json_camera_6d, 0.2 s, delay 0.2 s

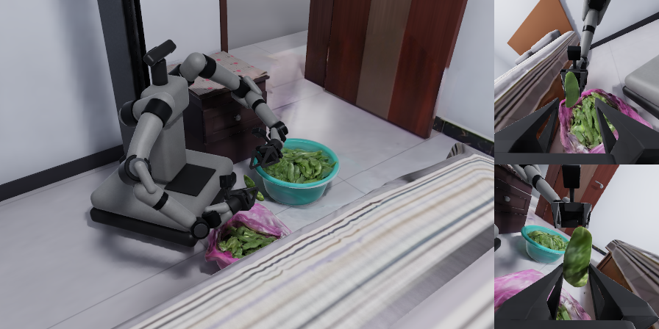R 19 92 1643, 64 -47 61, 66 -8 -75, 39. L 39 4 1688, -54 62 -57, -68 7 73, 59. Camera 1346, 0 -83 -56
{"right": {"position": [0.019, 0.092, 1.643], "rotation": [-0.405, -0.877, -0.259, 0.655, -0.081, -0.751], "gripper": 0.039}, "left": {"position": [0.039, 0.004, 1.688], "rotation": [-0.493, -0.782, -0.381, -0.678, 0.072, 0.731], "gripper": 0.059}}

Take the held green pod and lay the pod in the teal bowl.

{"right": {"position": [0.019, 0.086, 1.643], "rotation": [-0.423, -0.853, -0.304, 0.645, -0.048, -0.763], "gripper": 0.036}, "left": {"position": [0.038, 0.010, 1.677], "rotation": [-0.467, -0.806, -0.364, -0.703, 0.088, 0.706], "gripper": 0.060}}
